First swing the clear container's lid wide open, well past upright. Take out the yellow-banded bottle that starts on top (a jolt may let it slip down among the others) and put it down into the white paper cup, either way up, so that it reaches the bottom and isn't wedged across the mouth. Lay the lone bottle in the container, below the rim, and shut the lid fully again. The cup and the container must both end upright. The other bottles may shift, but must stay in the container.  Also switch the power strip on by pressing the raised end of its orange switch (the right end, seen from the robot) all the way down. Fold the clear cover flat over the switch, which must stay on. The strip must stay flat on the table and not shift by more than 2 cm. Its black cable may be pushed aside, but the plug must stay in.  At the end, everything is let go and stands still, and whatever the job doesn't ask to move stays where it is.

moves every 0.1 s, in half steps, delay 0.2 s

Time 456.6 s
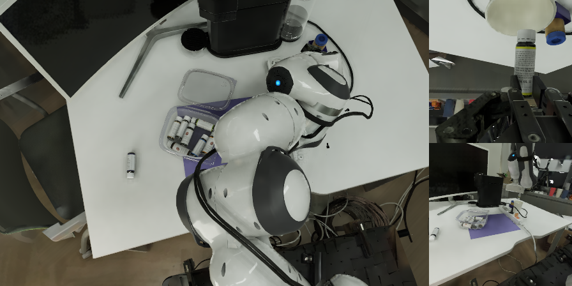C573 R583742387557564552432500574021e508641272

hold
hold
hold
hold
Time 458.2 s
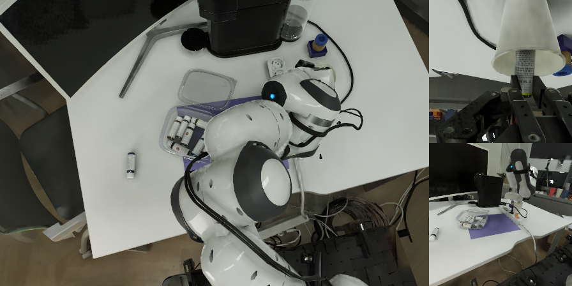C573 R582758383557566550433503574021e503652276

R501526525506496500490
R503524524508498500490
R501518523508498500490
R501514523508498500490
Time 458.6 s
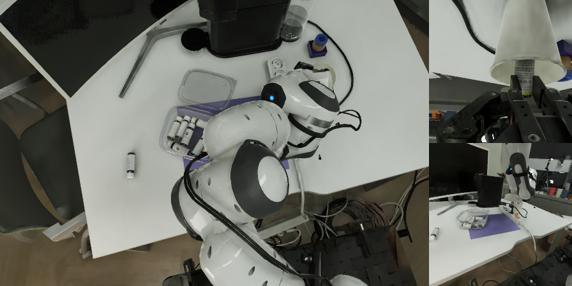C573 R582760383557566550432503574021e503654277

R499510523506498500490
R498508521506498500490
R498506521506498500490
R500506521506498500490
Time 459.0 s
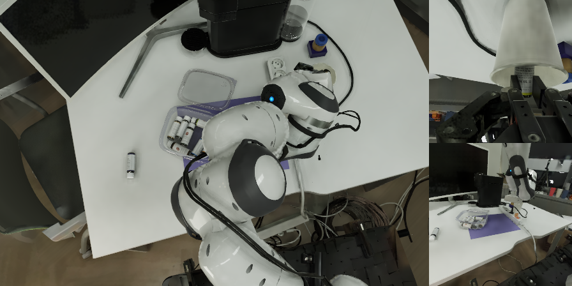C573 R582762383557566550432502574021e503656277

R501506518506498500490
R504506513
R505502509
R504498505
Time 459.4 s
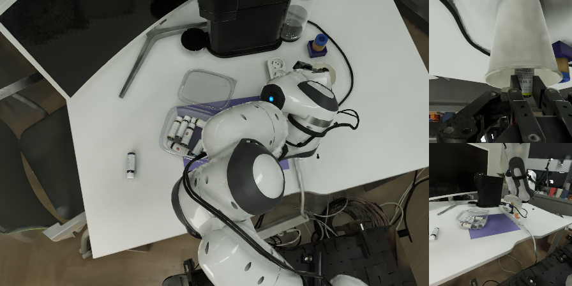C573 R581763385556565551432500573021e502657278

R502494501
R500492500
R499494496
R497496497
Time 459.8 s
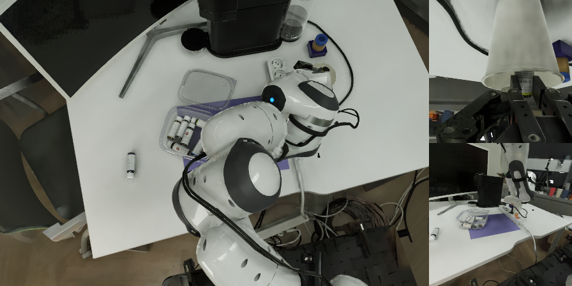C573 R582763386556564552432500573021e502660279

R496498495
R496498495
R496498495
R498498494
R498498494
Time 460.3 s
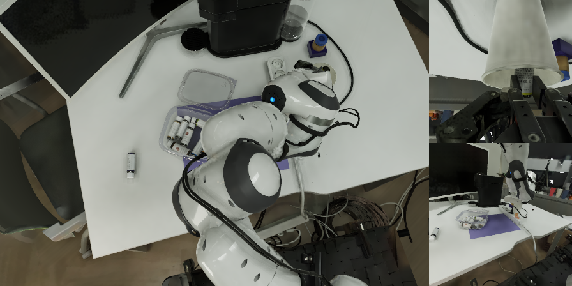C573 R582763387556564553432500573021e502660279

R500498494
R500500494
R502500493
R500500494
R501498496
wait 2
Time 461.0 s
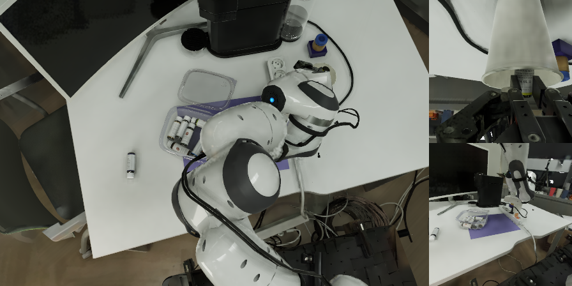C573 R582763386556564553432500573021e502660279

hold
hold
hold
hold
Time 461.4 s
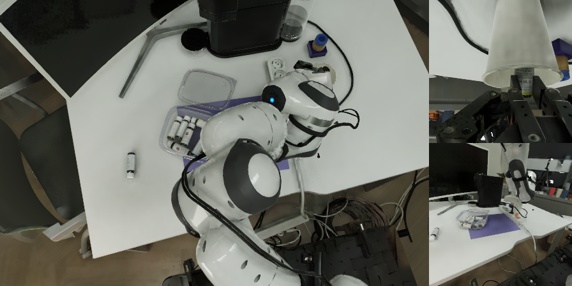C573 R582762386556564553432499573021e502659278

hold
R500502500498500499515
R500502500498500499515
R500502500499500498515
R498502501500500500508
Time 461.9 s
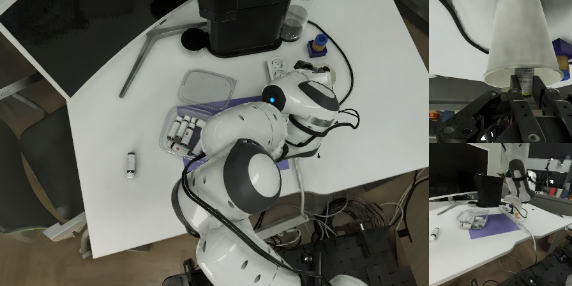C573 R582762386556564552432500573024e502659278

hold
hold
hold
hold
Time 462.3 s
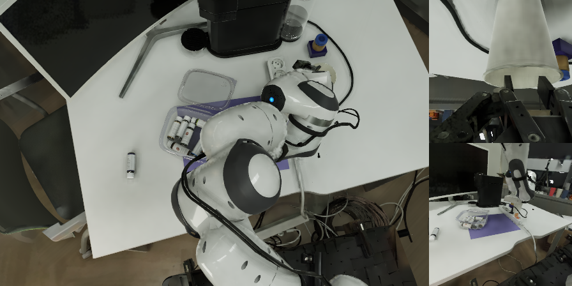C573 R582762386556564552432500573036e502658278

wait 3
R491480492
R485456486
R472434475498498501512
R463418467498498501512
R441432457492494502510
R425454452487492506500
R420474449485490507500
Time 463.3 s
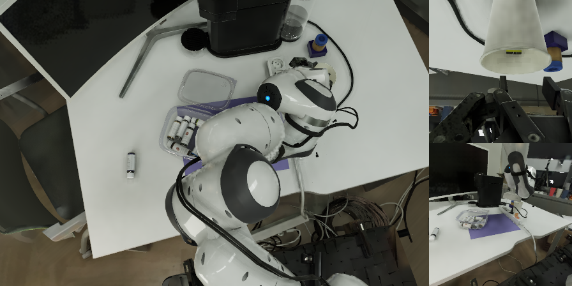C573 R578755385556564553431500573047e500653274

R416484450483486507500
R414490451484486509500
R412494451482484510500
R437492463486488508500
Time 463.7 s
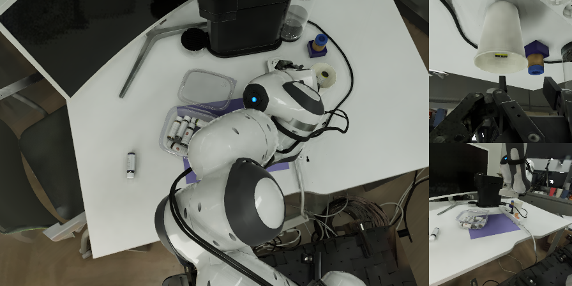C573 R566751379552568552428503569048e499642266

R435490465485488507500
R433490464485488507500
R421490461485486507500
R438490469489488505500
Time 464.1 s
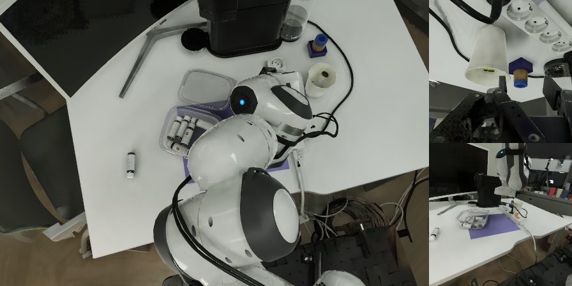C573 R554751374547573549424505565048e502635260

R436490467487488506500
R433490464487488506500
R424490462486486508500
R443488469490490507500
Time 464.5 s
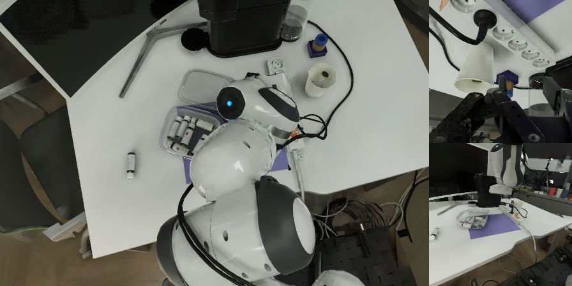C573 R543751369542578547420507560048e505628256

R440488468489490505500
R438490467487488506500
R426492464485488507500
R446492473489492505500
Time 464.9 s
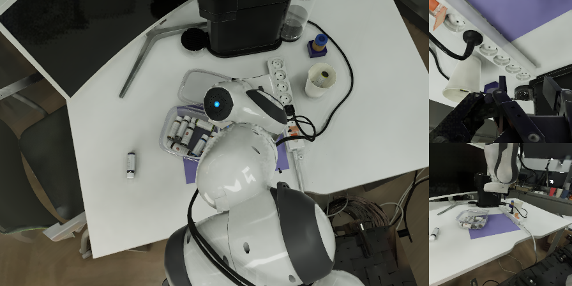C573 R531751365537582544416508554048e509624253

R446492473490492507500
R443492471488490508500
R434494468486490508500
R451494475490494507500
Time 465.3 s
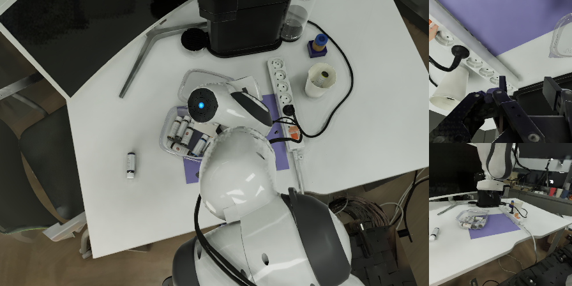C573 R520750360532585541413510548048e512620250

R449494476490492507500
R444494475489492505500
R435496472487490506500
R452496481491494505500
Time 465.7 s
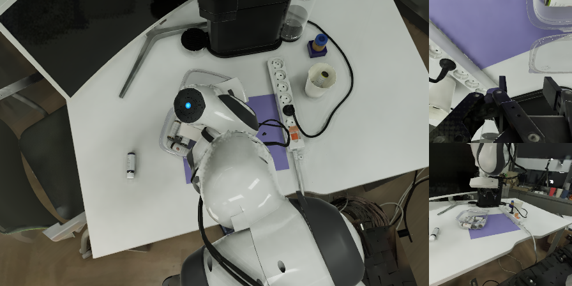C573 R509750355527589537410510542048e515618248

R449496484491494505500
R445496485489492505500
R432496483487492506500
R450496492491494505500
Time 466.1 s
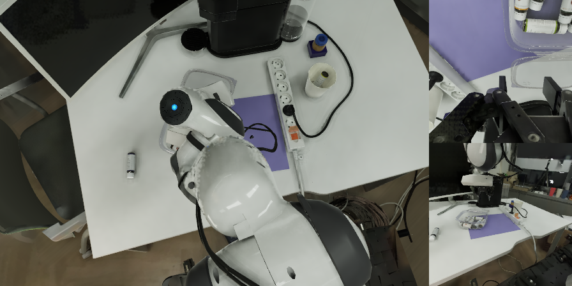C573 R498750349522592533407509536048e516616246

R448498493490494503500
R445502491490494503500
R433504487489492503500
R451504496492494502500
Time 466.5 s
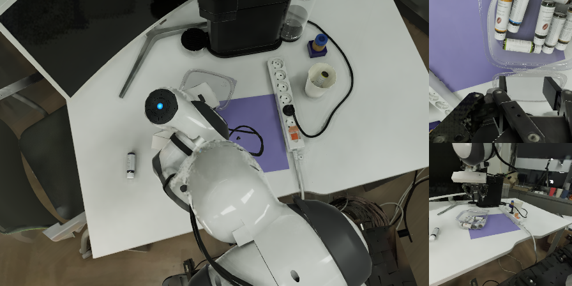C573 R487750345517594528405508530048e516616245

R446510495490494503500
R444516494490494503500
R433522491489494503500
R450522500492496502500
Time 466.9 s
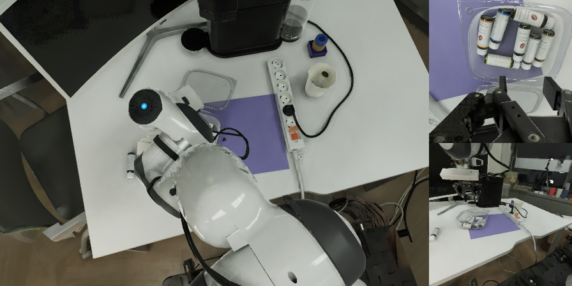C573 R476750340513596523403507524048e515616245

R446530502490496503500
R444538502490496503500
R433544499489494503500
R450538507492496500500
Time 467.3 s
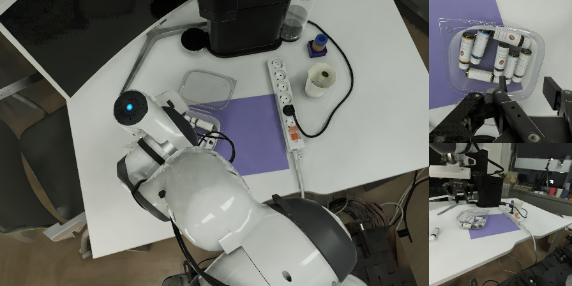C573 R466751334509598518402506519048e513617245

R445542504492496500500
R440544503490496501500
R430548498489494503500
R447542505492496502500
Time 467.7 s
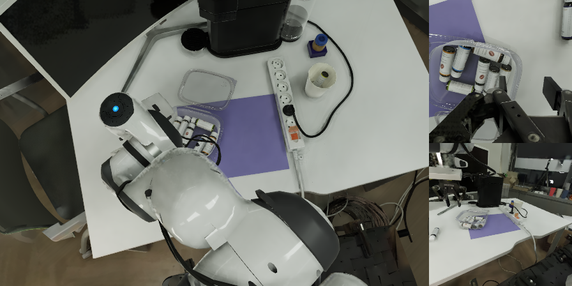C573 R456754330506599513401504513048e510620247

R445544506490496503500
R445544506490498503500
R443544505490498503500
R448542507492498500500
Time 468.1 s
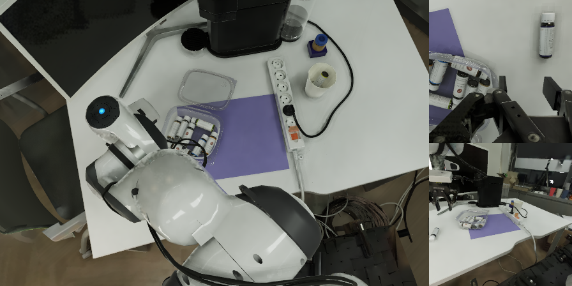C573 R446758326503600508400502507048e506623249

R464538513494500500500
R472534517494500500500
R477532520
R480530518496502501500
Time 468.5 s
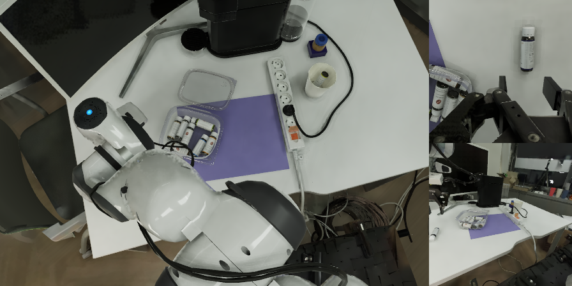C573 R438761322501600504400501503048e503626251

R482530518
R484530517496504499500
R487530519
R487528519496504499500
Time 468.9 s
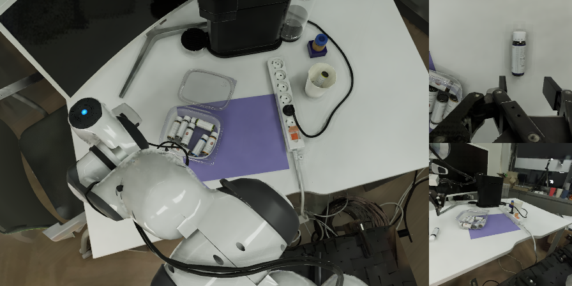C573 R434762321500600502400500501048e502628252

R487530519
R492528521
R497526524
R501524525
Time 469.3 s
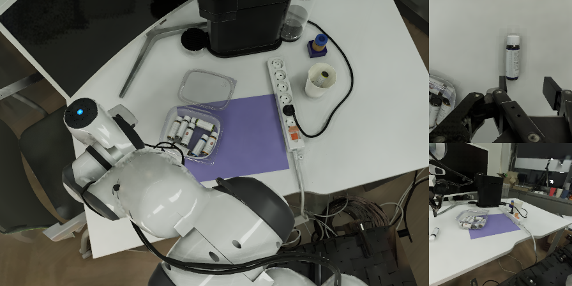C573 R432763320500600501400500501048e501629253

R503522524
R505522524
R505522524
R504520522
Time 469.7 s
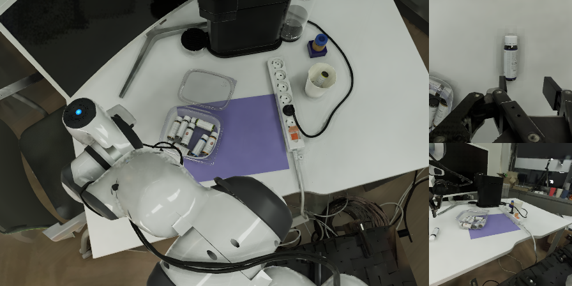C573 R431764320500600501400500501048e500630253

R500516515
R498508507
hold
R497496497
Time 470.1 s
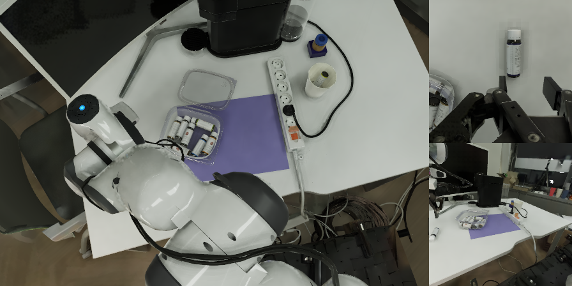C573 R432766323501600500400501502048e500632255

R499494496
R501496498
R503496497
R503496497
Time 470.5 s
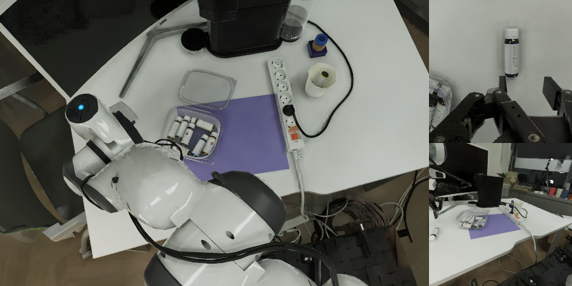C573 R431767324501600500400501503048e499633255

R503496497
R503496497
R503496497
R503496497
R503496497
R503498497
R503498497
R505500496
R506500498
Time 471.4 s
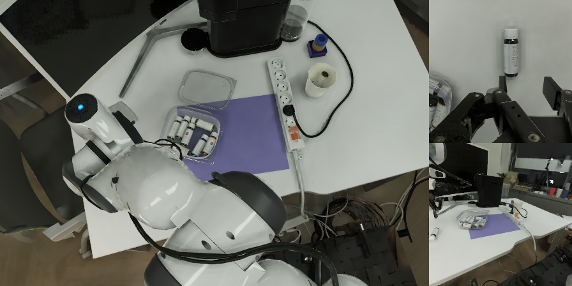C573 R431766324500600500400500503048e499632255

R506500498
R504500499
hold
hold
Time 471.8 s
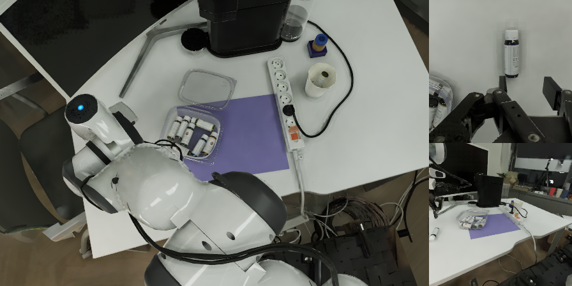C573 R431766323501600500400501503048e499632255

hold
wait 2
R503530495501496502500
R505554488501492502500
R503556489501492502500
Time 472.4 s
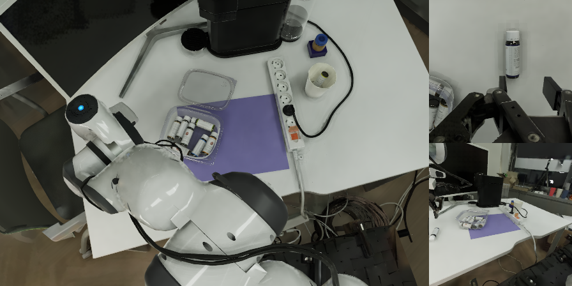C573 R432766323501600500400501503048e499632255

R498564492501492502500
R493564496501492502500
R490562501501492504500
R489554503501492504500
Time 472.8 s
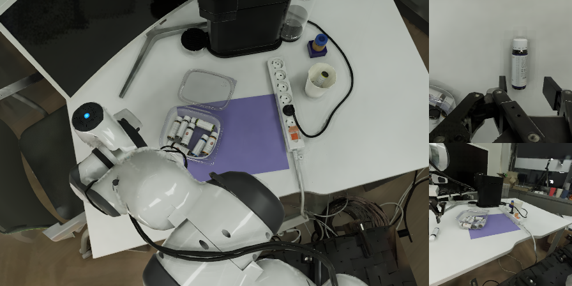C573 R434772320502600499400502502048e498633256

R489548505501494504500
R487542506501494504500
R486536508501494504500
R486534508501496504500
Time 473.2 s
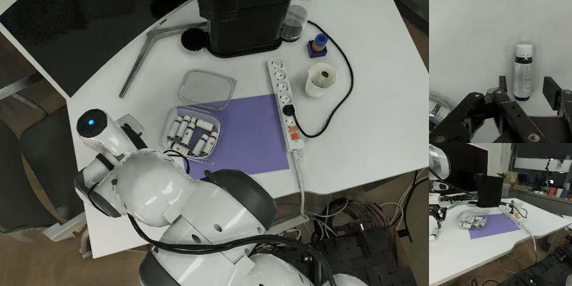C573 R434779319502600500400502501048e496636257

R484534509
R484536509
R484536509
R482530510
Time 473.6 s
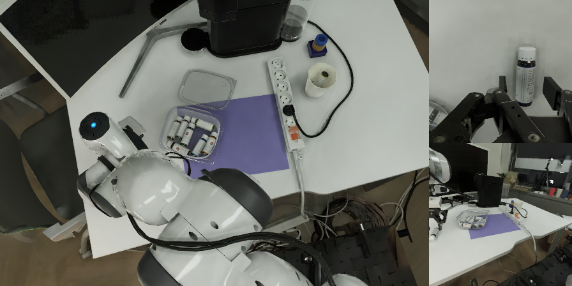C573 R435782319502600500400502501048e495638258

R480524510
R481518512
R481516512
R481516512
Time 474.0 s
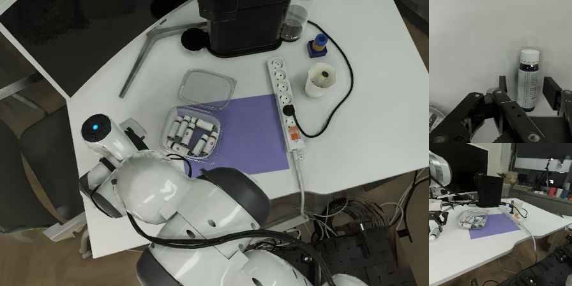C573 R435784319502600500400502501048e495639258

R483516512
R488512510
R493508506
R497502505
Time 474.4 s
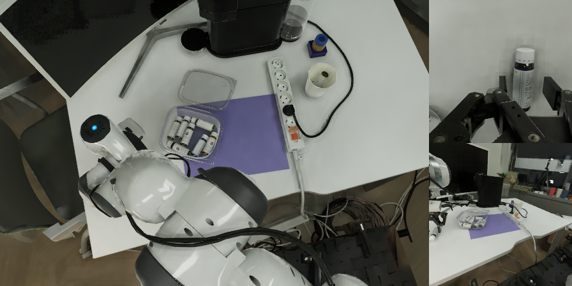C573 R433785319501600501400501499048e494640259

hold
R500496500
R501496498
R501498496
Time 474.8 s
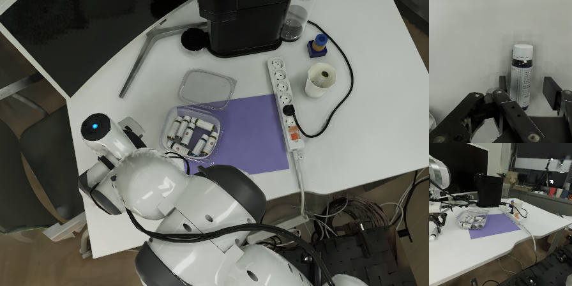C573 R432786321500600501400500499048e494642260

R503498495
R503498495
R503498497
R503498497
R503498497
R503498497
R503498497
R503498497
R503498497
R503498497
R503498497
R503498497
R503498497499498498460
R503496497499498498460
R503496497500500500460
R501496498500500500464
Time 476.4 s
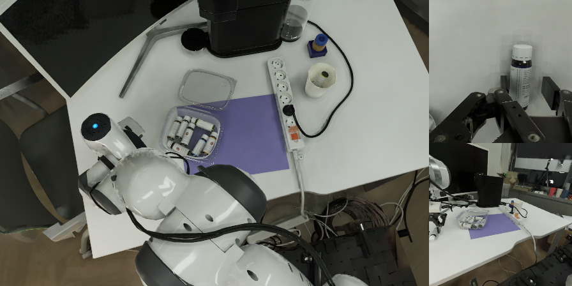C573 R432786321500600500400500499041e494642260

R501496498500500500473
R500498500500500500478
R500498500500500500478
R500498500500500500478
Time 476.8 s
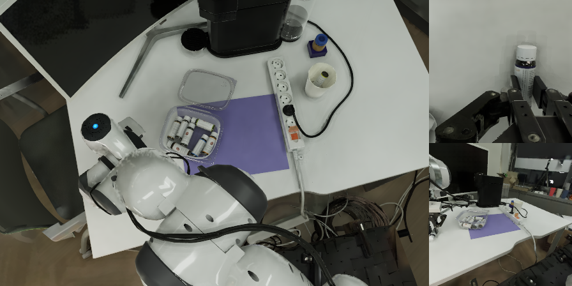C573 R433786320500600500400500499022e494641260

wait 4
R500470500
R500440500
R502396501
R507364502
R537382512
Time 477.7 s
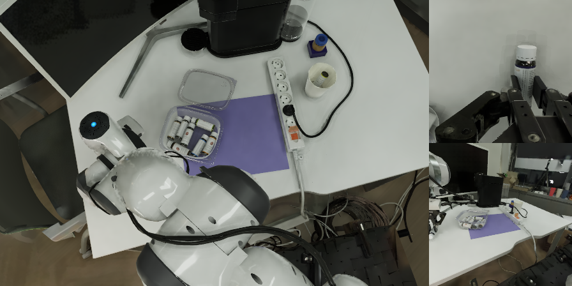C573 R432782320500600500400500499022e496639259

R565414522
R586450530
R599482537
R599498539
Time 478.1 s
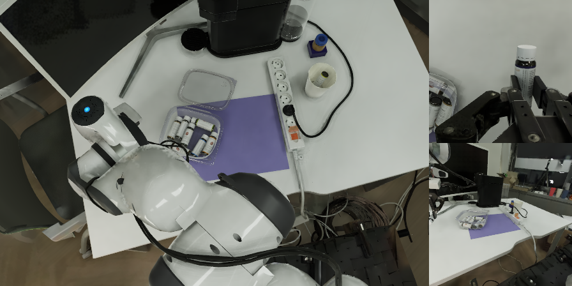C573 R436764322500600500400500499022e502629254

R594504541
R566504532
R560500534
R562500538
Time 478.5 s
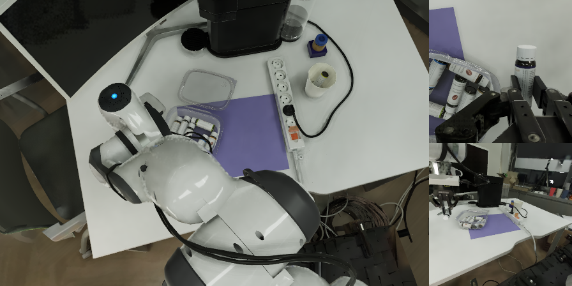C573 R451763328501600499400501499022e508626255

R572500545
R560500538
R563500542
R565498543
